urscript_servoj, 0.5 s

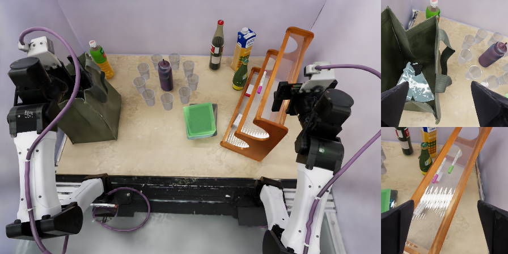R joints -15 43 68 -38 -13 -8, 254 -336 369, 97 -3 -24, 0 -100 9, 90. L joints 10 57 78 -42 1 -10, 297 347 369, 92 15 -36, 22 -96 16, 89. Camera -144 -34 890, 46 1 -89, 2 -100 0
servoj([-0.2548, 0.7497, 1.1881, -0.6675, -0.2208, -0.1432]) # right
rq_move(0) # right
servoj([0.1810, 0.9872, 1.3618, -0.7292, 0.0110, -0.1813]) # left
rq_move(4) # left

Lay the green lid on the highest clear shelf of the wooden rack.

servoj([-0.0414, 0.8946, 1.1980, -0.5581, 0.0340, -0.4449]) # left
rq_move(41) # left
